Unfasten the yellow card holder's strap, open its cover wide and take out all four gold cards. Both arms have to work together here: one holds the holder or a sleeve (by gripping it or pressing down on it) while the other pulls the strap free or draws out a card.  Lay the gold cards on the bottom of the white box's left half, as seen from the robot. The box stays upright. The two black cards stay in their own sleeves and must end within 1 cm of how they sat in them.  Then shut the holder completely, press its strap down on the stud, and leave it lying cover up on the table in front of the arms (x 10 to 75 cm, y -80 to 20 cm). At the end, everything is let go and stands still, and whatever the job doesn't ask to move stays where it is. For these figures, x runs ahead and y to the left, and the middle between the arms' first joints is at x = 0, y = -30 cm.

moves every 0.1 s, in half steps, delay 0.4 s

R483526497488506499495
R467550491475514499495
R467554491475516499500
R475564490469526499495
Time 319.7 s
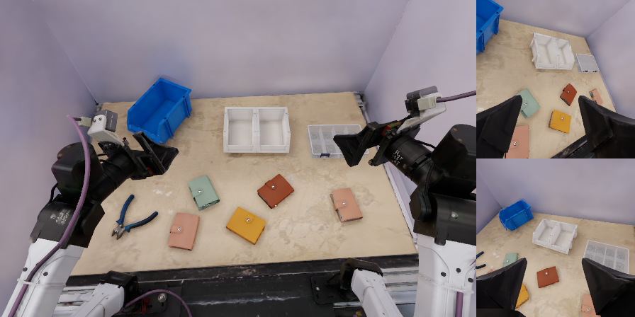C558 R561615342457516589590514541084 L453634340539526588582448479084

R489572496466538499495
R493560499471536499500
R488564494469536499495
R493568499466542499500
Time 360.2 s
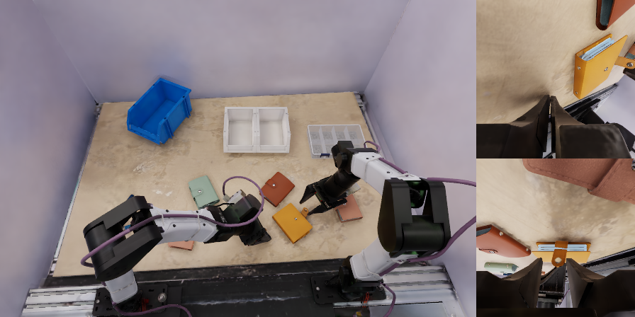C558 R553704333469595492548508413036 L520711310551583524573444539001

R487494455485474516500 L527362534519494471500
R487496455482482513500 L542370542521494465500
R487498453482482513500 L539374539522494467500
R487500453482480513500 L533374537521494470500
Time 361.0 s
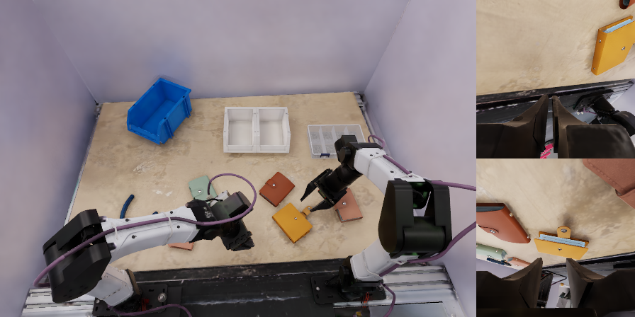C558 R553700334464593494563519425036 L507702302537591516581460542005

R485504459487466519500 L557400550524496462500
R484506461492456524500 L560398551525494459500
R484506461495450527500 L564398551527494458500
R484506461496448529495 L563404548525496459500
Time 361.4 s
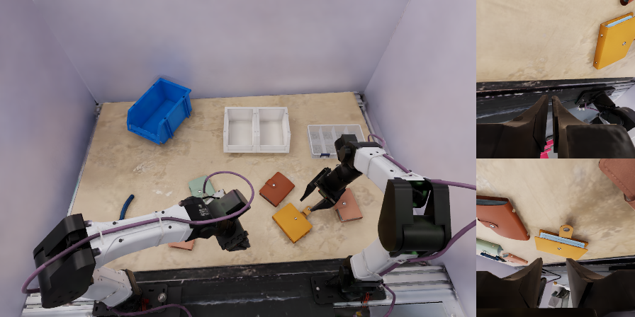C558 R553700334463593494568523430036 L504697301535593515582462542005

R482504462496446529495 L554422543521496465500
R482504462498446528495 L541452534515496475500
R481502460497444530500 L527478525508496485500
R482502458497444530500 L517492516505496491500
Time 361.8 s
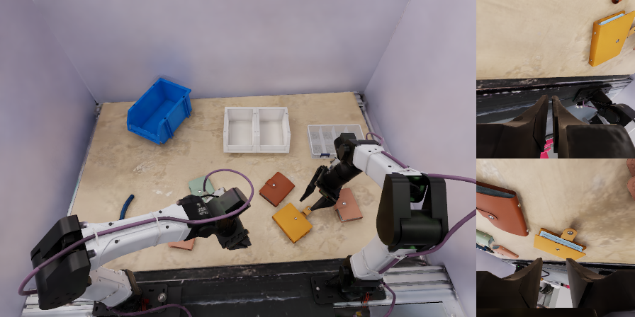C558 R553700335458591493577531445035 L506693302539591517581458541005

R481502460497444530500 L511496513504498494500
R480502459497444530500 L508500507
R480502459497446530500 L504504503
R479500457497444530500 L500506500
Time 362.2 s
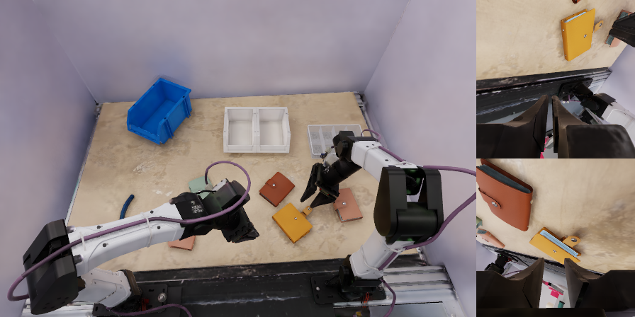C558 R552701337453588491585542468030 L510685305548585524576447538005

R477500456495444531500 L496510497
R475500457495444531500 L496510497
R474500455495444531500 L496510497
R476500454495444531495 L496510497
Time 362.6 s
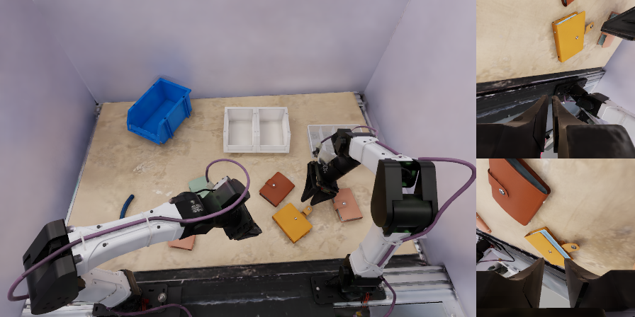C558 R552702338449585488586551493030 L512684307551582526573443537005

R476498454495444531495 L496510497
R477496451491458527500 L496508497
R478496449484472521500 L496508497
R479494446476484516500 L496506497
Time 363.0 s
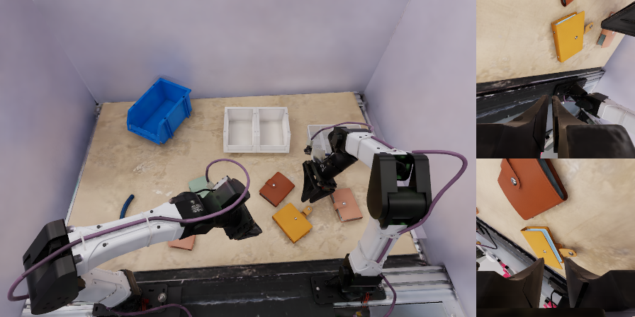C558 R552702339446582483580557518030 L512684307551582526573443537005

R478494449476490514500 L496504497
R479494450473492513500 L496504497
R477494451473494513500 L496504497
R480494454474496510500 L496504497
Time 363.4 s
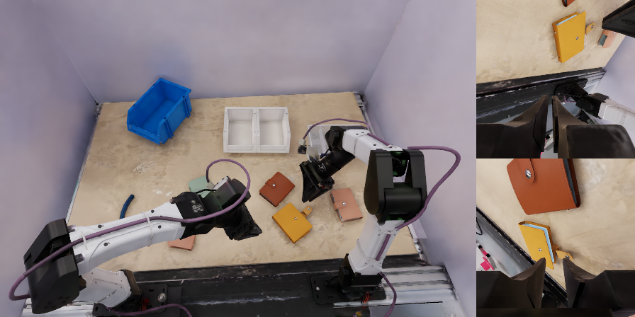C558 R552703340444580479572559537026 L512684307550583526574444537005

R487492464478498506500 L496504497
R494492474486500502500 L496504497
R499494483491500500500 L497502499
R502498490
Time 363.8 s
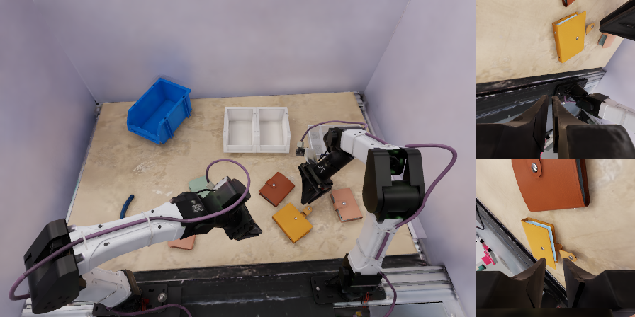C558 R550703337442577474568563537026 L512684307550583526574444537005

R502502495
R503502496
R502504499
R502504499
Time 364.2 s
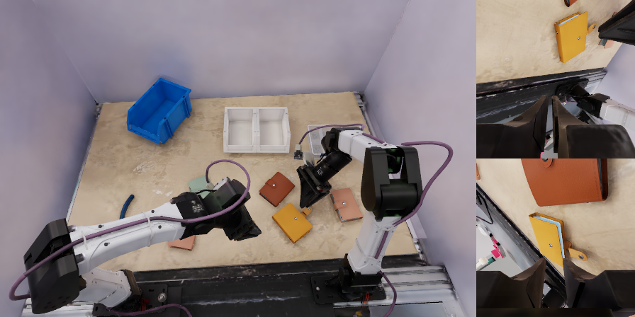C558 R549702334441574469566567533026 L512685307550583525574444538005

R502504499
R502504499
R502504499
hold
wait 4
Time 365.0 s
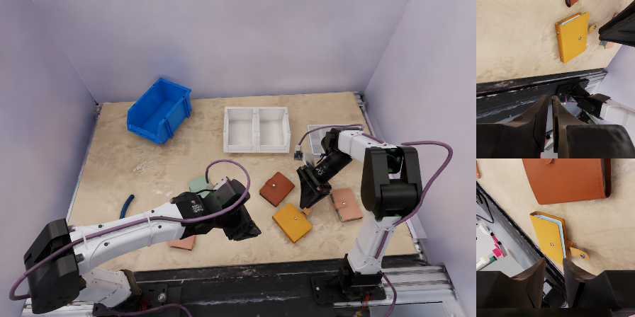C558 R549701333441574468566568532026 L511685307549583525574445538005

R515504484502486499500
R527508465502470499500
R529522455500466500500
R525532450497468499500
R511530457497478499500
R497528466497484499500
R488518479503490501500
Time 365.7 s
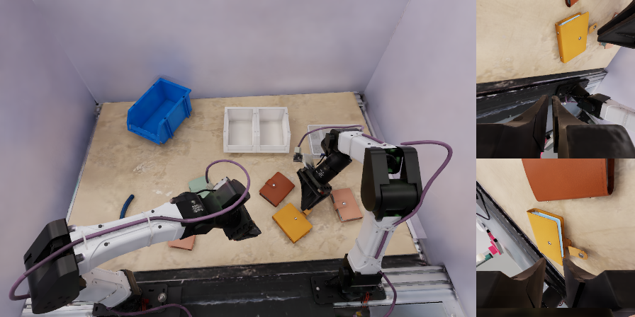C558 R550703332443574465565567537026 L511685307549583525574445538005

R483512488504494500500
R486496493
R488480497
R481458493
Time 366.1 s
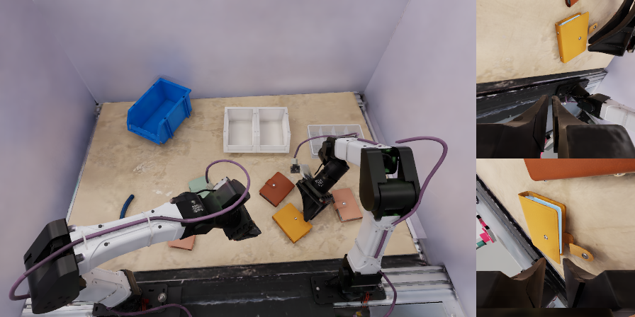C558 R551707324447573457561568541026 L511685307549583525574445538005

R474440488504504500500
R461426474
R451420462499506503500
R439432452495508503500
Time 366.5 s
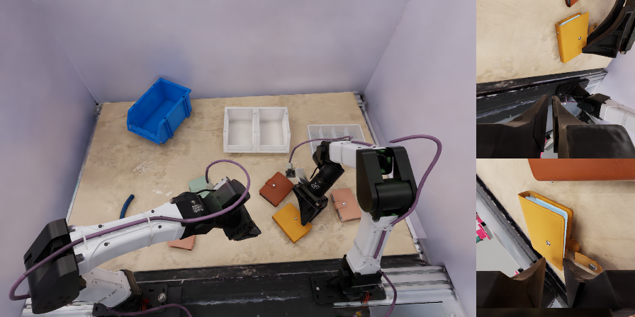C558 R549708322448573456559568544026 L511685307549583525574445538005

R429444445493510503500
R424470443490510503500
R421490451493512503500
R419510461496512506500
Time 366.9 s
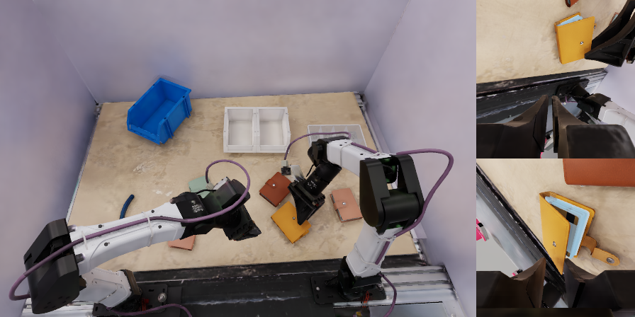C558 R544701320450576459559565549026 L511685307549583525574445538005

R419522470501514506500
R421532478503514507500
R422538484506512508500
R461500521509512505500
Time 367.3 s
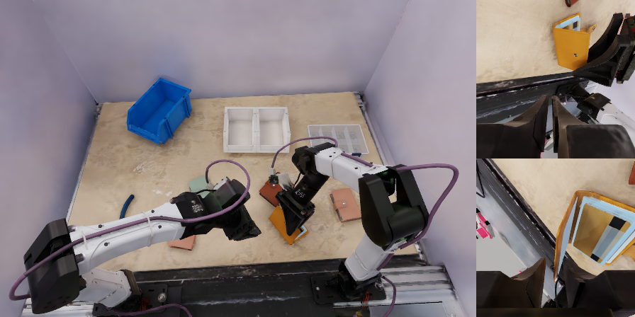C558 R535698310453575455559566547026 L511685307549583525574445538005

R501470553514508502500
R500500500500500500495
R500500500
R499508485
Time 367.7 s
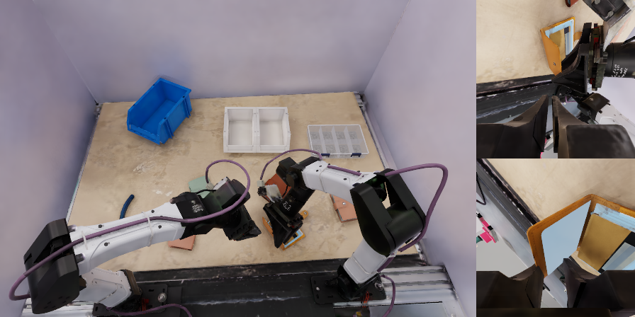C558 R527703303454576454562565544027 L511685307549583525574445538005

R499502494
hold
hold
R500488500502504504507 L485496487500492500500
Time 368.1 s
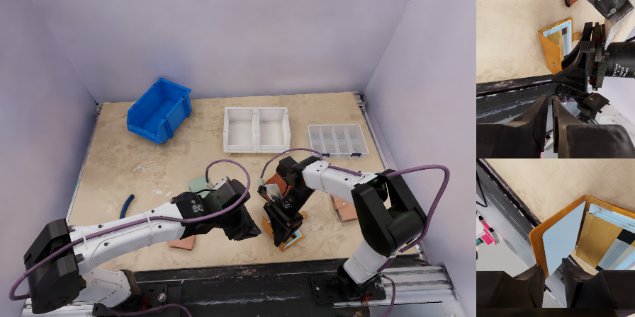C558 R527702304453576455563565543023 L512685307549583525574444538005

R501472502504506509507 L469490477500486500500
R493460499505506511513 L453486467500480500500
R485446501507506514508 L440484458500476500500
R469454491503506512508 L437488452499476503500
R458466482500506509500 L436498453498474505500
